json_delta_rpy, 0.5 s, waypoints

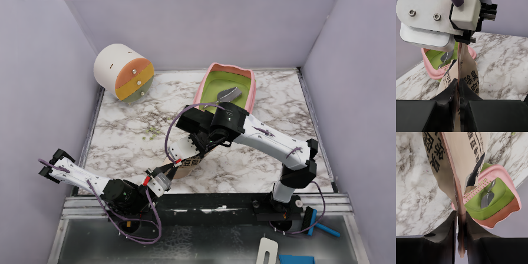R 164 -14 291, 25 24 -94, 77 53 35, 10. L 81 82 292, 67 -72 16, -67 -69 -27, 4. Camera -175 10 951, 49 1 -87, -1 -100 -2

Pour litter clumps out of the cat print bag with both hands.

{"right": {"position": {"x": -7.8, "y": -4.9, "z": -1.4}, "rotation": {"roll": -1.3, "pitch": 2.3, "yaw": -1.4}, "grip": 0.00}, "left": {"position": {"x": 0.7, "y": -5.4, "z": -25.1}, "rotation": {"roll": 3.8, "pitch": 0.4, "yaw": 0.1}, "grip": 0.00}}
